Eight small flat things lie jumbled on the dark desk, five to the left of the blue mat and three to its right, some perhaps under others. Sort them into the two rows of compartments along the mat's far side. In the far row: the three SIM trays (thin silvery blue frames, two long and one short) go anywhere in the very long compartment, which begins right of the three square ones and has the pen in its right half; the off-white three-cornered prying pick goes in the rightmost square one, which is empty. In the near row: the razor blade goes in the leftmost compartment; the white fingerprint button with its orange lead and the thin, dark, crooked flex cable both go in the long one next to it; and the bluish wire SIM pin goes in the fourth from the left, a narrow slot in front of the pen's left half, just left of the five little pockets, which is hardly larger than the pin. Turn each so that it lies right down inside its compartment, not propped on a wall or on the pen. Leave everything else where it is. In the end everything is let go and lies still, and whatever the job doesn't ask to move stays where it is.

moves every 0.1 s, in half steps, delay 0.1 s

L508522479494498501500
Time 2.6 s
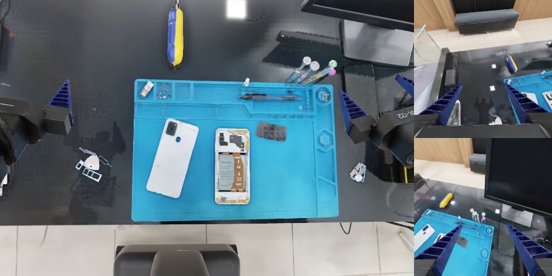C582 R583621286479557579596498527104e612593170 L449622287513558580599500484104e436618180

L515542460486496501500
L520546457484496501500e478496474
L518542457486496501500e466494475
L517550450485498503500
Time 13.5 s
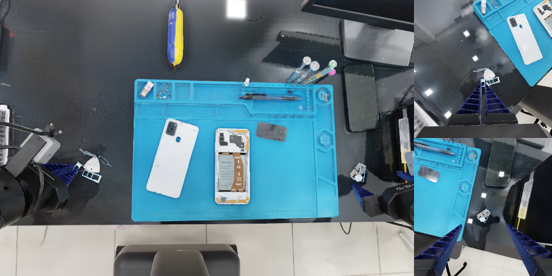C582 R609660245491592539597500524104e617582157 L453668253541586531579484441010e397597175

L499494506
L497494506
L497494506
L499496504
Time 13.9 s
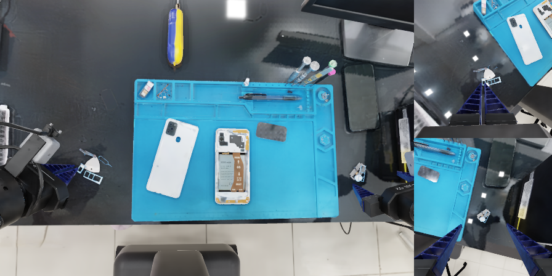C582 R609660245491592539597500524104e617582157 L453667253540586531579484441008e397596175

L500500500
hold
hold
hold
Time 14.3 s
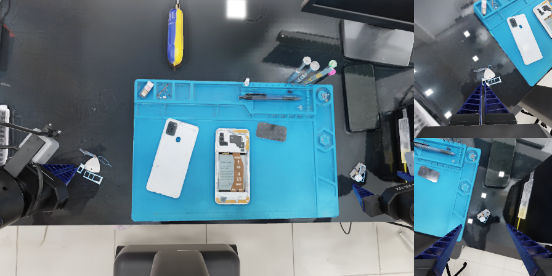C582 R609660245491592539597500524104e617582158 L453667253540586531579484441008e397596176

hold
R502502500494486499460 L504500499497514504515
R502504500489472496460 L507500495497528508515
R505504505489470494460 L507500497496532511509
R502506502491470496476 L507502495494532511500
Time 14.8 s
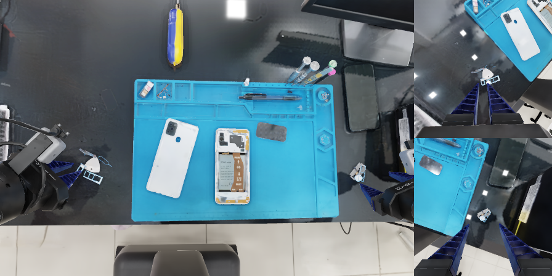C582 R609661245487594531592500540057e619580162 L454667252541588523569487429023e396595181

R502504502491470496489 L509500496496534509500
R504504503489468494500 L507500495498532510500
R503506505491468492500 L507500495498532512500
R504506503491470492500 L507502495498534512500
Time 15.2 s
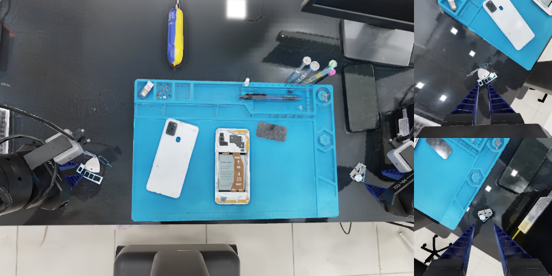C582 R610662245485597521579499561046e621578170 L456667251538592512551490414023e397594190

R502506502491468492500 L507502495498534510500
R503504505491468492500 L507502493498532510500
R504506503491470492500 L507500495500532510500
R504506503494470491500 L509500494500534510500
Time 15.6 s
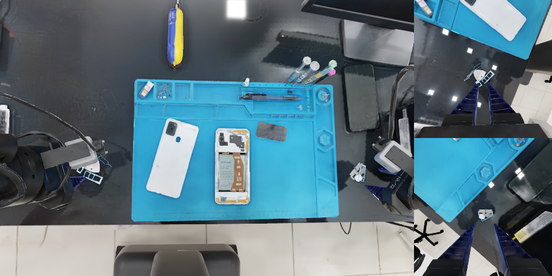C582 R610664246486598511563500578046e621578177 L457667250533594502529493404023e398593197

R504506503494468491500 L509500496502534511500
R503506505494468491500 L509500496502532511500
R505508505496470489500 L509500494502532511500
R505510505496468489500 L509502494502534511500
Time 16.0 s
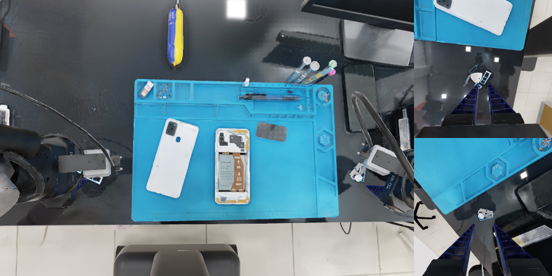C582 R611666246491600505542499591046e621578182 L459667249525597497505496400023e401592203

R503512505496472491500 L509500496502530509500
R503512505497480493500e502486521 L507500497503524507500
R502510502497484495500e505482519 L505500497503520507500
R506506503499488496500 L505500497501514504500
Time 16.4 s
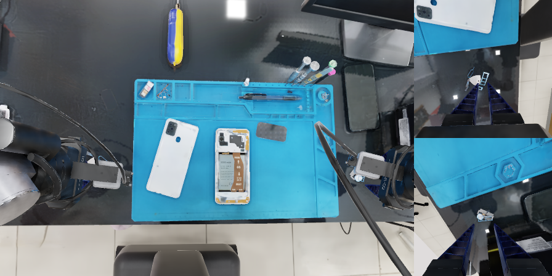C582 R611668247496600501526500596046e621577185 L460667249519598495487498401023e403592207

R501502504500494498500 L507500495503520505500
L507500493505530507500
Re507480507 L509500494504534509500
Re508476510 L509500496506534509500e503480529
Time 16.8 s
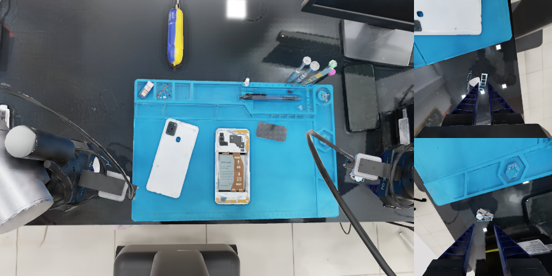C582 R611669247496600501524500597046e621576187 L462667248513599495468500405023e404591210

R504498501 L507500495503520505500e498480522
L498500498500506502500
hold
hold
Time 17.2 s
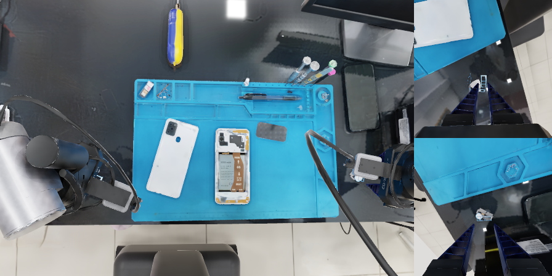C582 R612669247497600501524500597046e621574187 L462667247511599495460500408023e404589212

hold
hold
hold
hold
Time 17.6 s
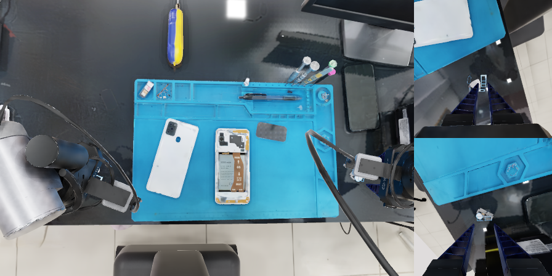C582 R612669247497600501524500597046e622573188 L462667247511599495460500408023e405589212

hold
L502508498
L505514497
L507516495500502500500
L505514495e499490508
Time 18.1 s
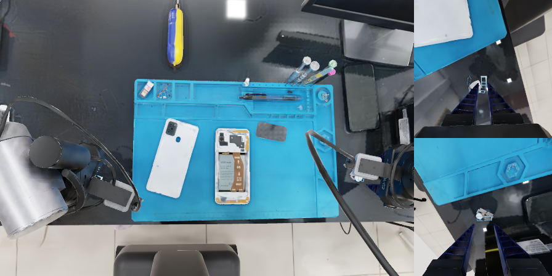C582 R612669247497600501524500597046e622573188 L463669247511599496460500409023e405589213

L505512495e496484511
L500508500
L500510498
L500510498
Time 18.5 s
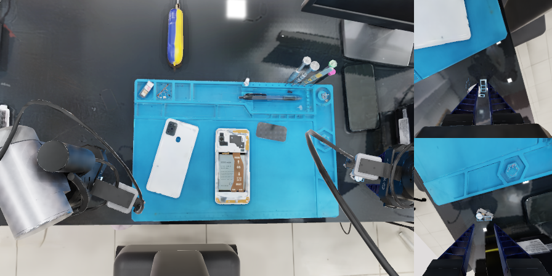C582 R612669247497600501524500597046e622573188 L463671247510599496459500409023e405588214

L503508496
L502504498e497492506
Le497490506
hold
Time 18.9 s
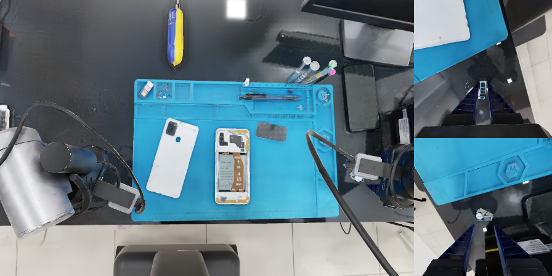C582 R612669247497600501524500597046e622573188 L464672247511599496459500409023e405588214

hold
hold
L500500500500500500488
L500500500500500500488
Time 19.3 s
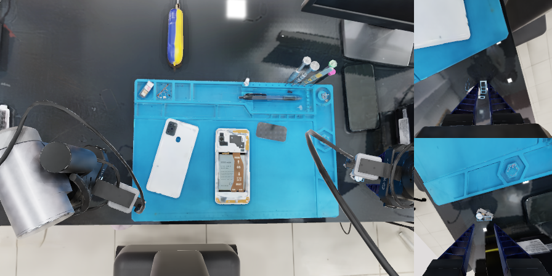C582 R612669247497600501524500597046e622573188 L464672247511599496459500409018e405588215

L500500500500500500493
hold
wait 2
L500492500500500500506
L500486500
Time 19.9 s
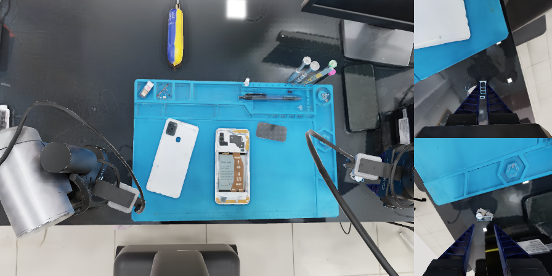C582 R612669247497600501524500597046e622573188 L464672246511599495459500409015e405587215

L500474502
L500466502
L502476502e492478511
L502492502e495486507
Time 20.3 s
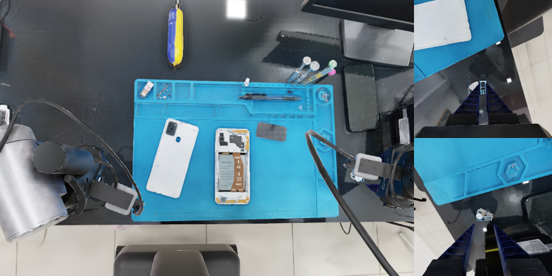C582 R612669247497600501524500597046e622573188 L464667247511599495460500408015e404585216

hold
hold
hold
L514478511499494496500
L527458521497488493500
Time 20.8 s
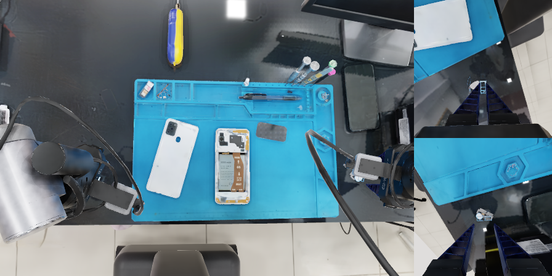C582 R612669247497600501524500597046e622573188 L464665247512599494461499408015e404584217

L541464540499482492500
L553482546500478490500
L549488542498480491500
L549492544498482491500
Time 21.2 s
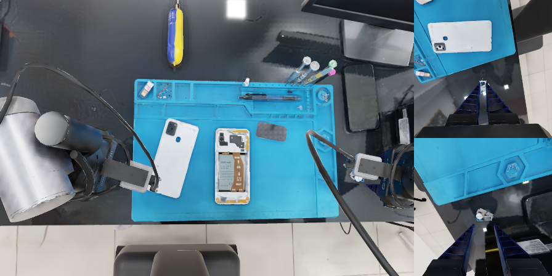C582 R612669247497600501524500597046e622573188 L474660255519598495474500403015e409585222

L553494546498480489500
L549496542500480490500
L549496544500480490500
L555496547500478490500
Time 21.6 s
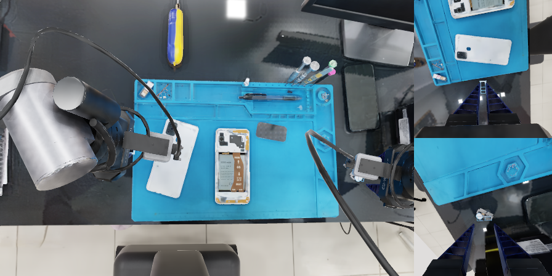C582 R612669247497600501524500597046e622573188 L484660263526596497488500401015e417587226

L551496544499480492500
L549498544500480490500
L552498548500478490500
L549498544502480490500
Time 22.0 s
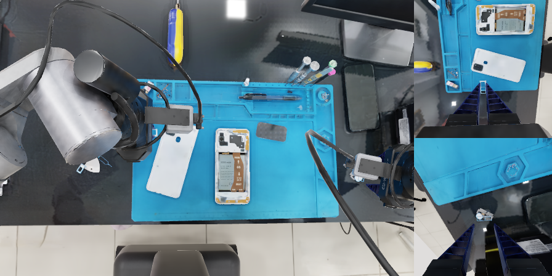C582 R612669247497600501524500597046e622573188 L495660272533594501504500400015e425588229

L549498544502480490500
L551500544500478490500
L551498542502480490500
L549502544502480490500
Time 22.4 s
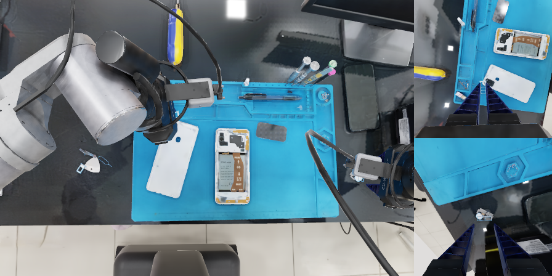C582 R612669247497600501524500597046e622573188 L506660281539592508519501402015e434590231

L549504542502480490500
L542504538503482492500
L526502525501488494500
L521504518501490496500
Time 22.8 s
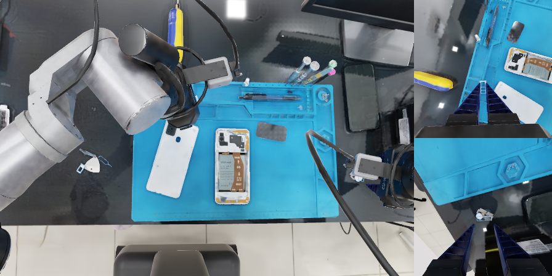C582 R612669247497600501524500597046e622573188 L514661288543589514530501405015e441590232

L523508520501490496500
L523508516501492496500
L516506515503494496500
L514504511503494496500
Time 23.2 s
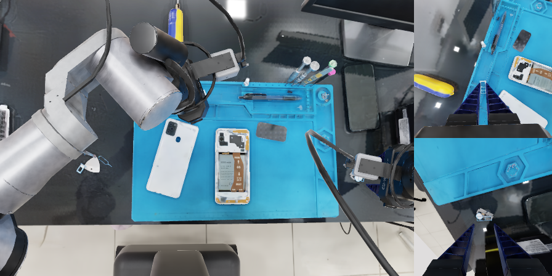C582 R612669247497600501524500597046e622573188 L518663291544588518536501407015e445590232

L511504508
L509504508498496498500
L508502510
L511500508500496498500
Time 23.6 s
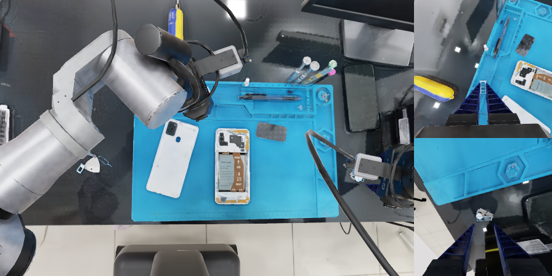C582 R612669247497600501524500597046e622573188 L520664293544588519538500408015e447591232

L511502508503496496500
L507500505
hold
hold
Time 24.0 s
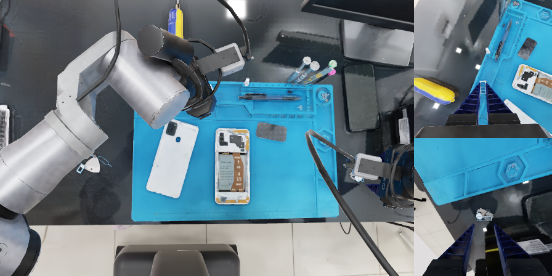C582 R612669247497600501524500597046e622574188 L521664294545587521540501408015e449591232

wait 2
R498506502 L502512500
R495512503500498500500 L500520500
R493514503 L498522498
R494510501 L498518498
